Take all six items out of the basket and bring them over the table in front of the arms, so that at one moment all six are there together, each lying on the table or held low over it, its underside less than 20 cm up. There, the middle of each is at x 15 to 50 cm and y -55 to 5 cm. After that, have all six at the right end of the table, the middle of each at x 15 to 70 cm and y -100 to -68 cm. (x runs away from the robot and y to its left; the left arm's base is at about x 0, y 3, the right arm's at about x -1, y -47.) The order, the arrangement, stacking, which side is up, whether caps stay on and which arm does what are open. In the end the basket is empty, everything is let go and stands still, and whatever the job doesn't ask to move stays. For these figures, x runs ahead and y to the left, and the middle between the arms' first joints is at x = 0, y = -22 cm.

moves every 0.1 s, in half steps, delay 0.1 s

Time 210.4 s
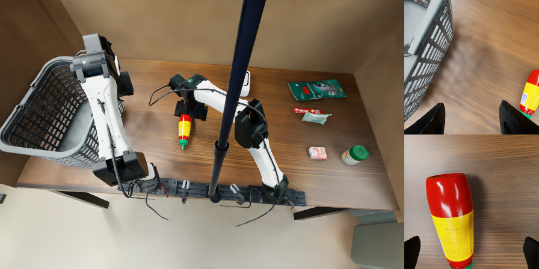C562 R492696375495599514599507487095 L434641363485589543594499534046

R463514491498488500500
R467512487498488500500
R471506486498488500500
R471502488498490502500
R473502488498490502500
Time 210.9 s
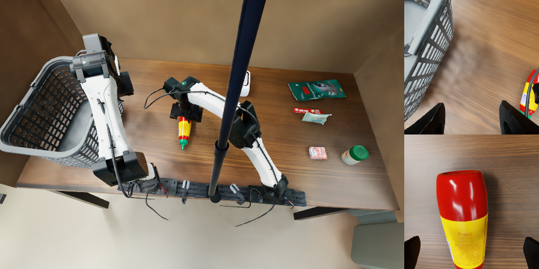C562 R488700375496599513599505490095 L434641363485589543594499534046

R473504488498490500500
R473504486498490500500
R475500488498490502500
R481494488498492502500
R483490489500492502500
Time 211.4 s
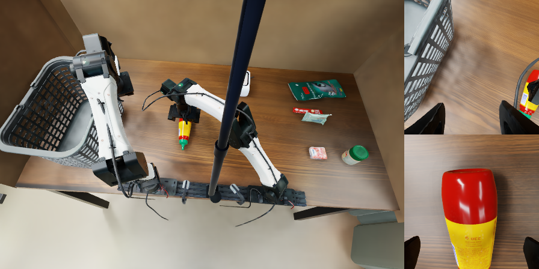C562 R486703374497599512599504491095 L434641363485589543594499534046

R485490489500492502500
R485490489500492502500
R485490489498492502500
R487492491498492502500
R492496495
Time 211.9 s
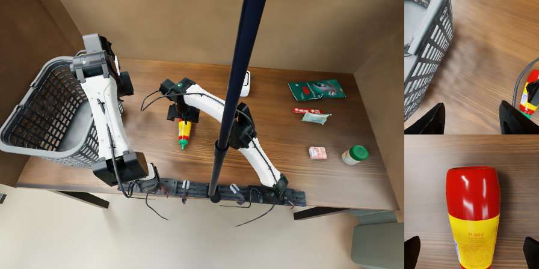C562 R485701374497599512600504493095 L434641363485589543594499534046

R496502496
R498502496
hold
hold
hold
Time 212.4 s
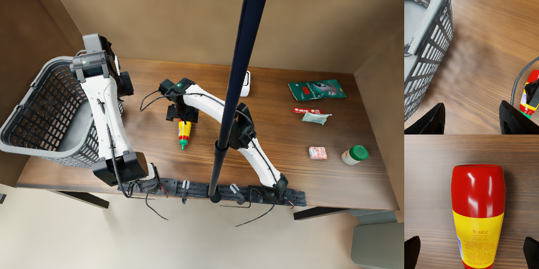C562 R484701373496599511600505495095 L434641363485589543594499534046

hold
hold
R509526487498500496500
R518552476493498491500
R524558470491496489500
R516558479496498494500
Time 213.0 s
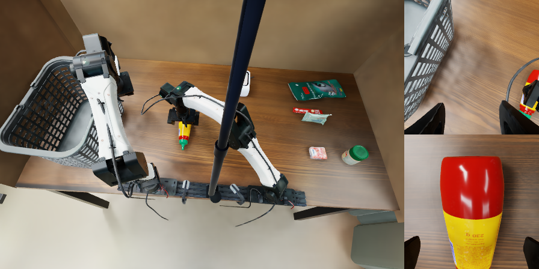C562 R486707371499600508600501495095 L434641363485589543594499534046

R511564487498498498500
R511558489
R509546491
R506532496
R504526498
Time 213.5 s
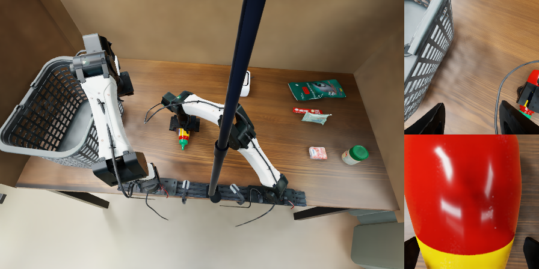C562 R487718369500600507600500496095 L434641363485589543594499534046

R502518500500500496460
R500514502500500498460
R496504504500500498460
R498500506500500498460
R497494508502500500460
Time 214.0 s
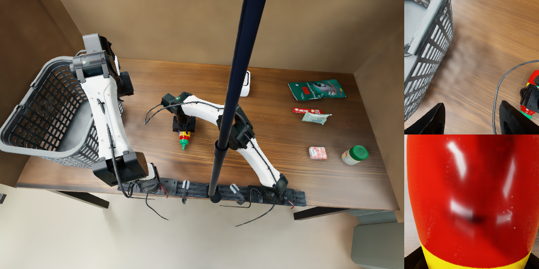C562 R486719369501600506600500497060 L434641363485589543594499534046

R497490508502500500460
R497454514506502504490
R498418520511502509490
R524416520511506511490
R550420522513510513490
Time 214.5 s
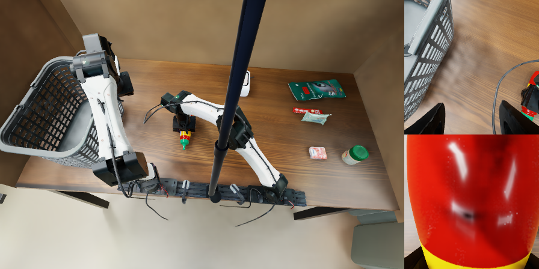C562 R487718368503600504600497497060 L434641363485589543594499534046

R576418518513514511490
R560422525515512511490
R562434523515512511490
R570448516513514509490
R587454507511514507490
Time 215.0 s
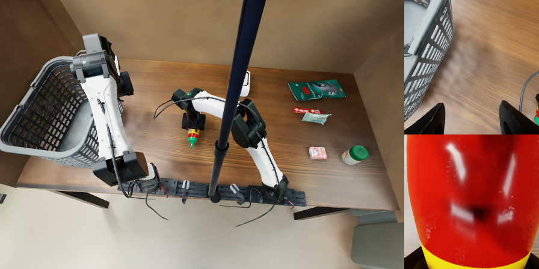C562 R501714368502600504599498490060 L434641363485589543594499534046

R567452515513514507490
R568450517513514509490
R571452514513516509490
R587456509513518507490
R569456514513514507490
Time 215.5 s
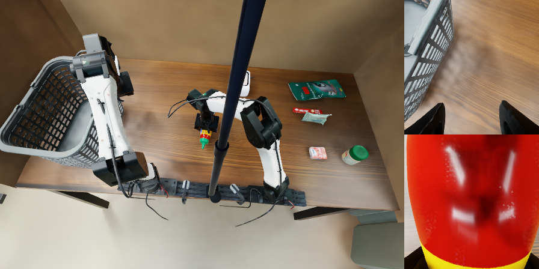C562 R514714368502600504598498481060 L434641363485589543594499534046

R567458513512514505490
R571462510512516505490
R587464509512520505490
R571464512512518505490
R571464512512518505490
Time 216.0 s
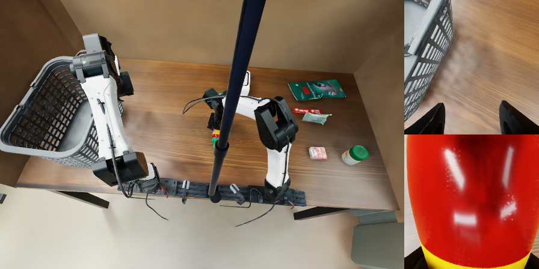C562 R529713367503600504595498470060 L434641363485589543594499534046

R575466510514518505490
R589468505512522503490
R571468508512518503490
R569468508512518503490
R575470508514520503490
